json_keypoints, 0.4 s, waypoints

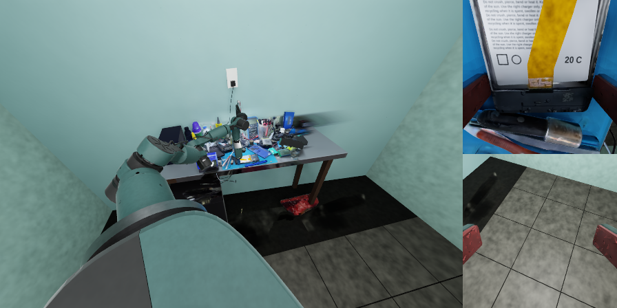R 654 -400 -23, 74 -1 -67, -2 -100 -1, 86. L 568 686 19, 0 -1 -100, -47 -88 1, 76. Base. Head 55 41. Camera 134 47 668, 41 68 -61, 82 -57 -8
{"right": {"points": [565.4, -399.1, 57.8, 655.2, -347.3, -22.6, 653.1, -453.2, -23.4]}, "left": {"points": [568.2, 686.9, 139.3, 545.9, 643.8, 19.5, 590.6, 728.4, 19.0]}, "base": [0.0, 0.0, 0.000], "head": [0.962, 0.711]}

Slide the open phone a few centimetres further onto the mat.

{"right": {"points": [565.4, -399.2, 57.9, 655.2, -347.3, -22.4, 653.1, -453.3, -23.2]}, "left": {"points": [568.4, 696.4, 139.2, 547.7, 656.8, 19.5, 589.1, 734.4, 19.0]}, "head": [0.960, 0.712]}
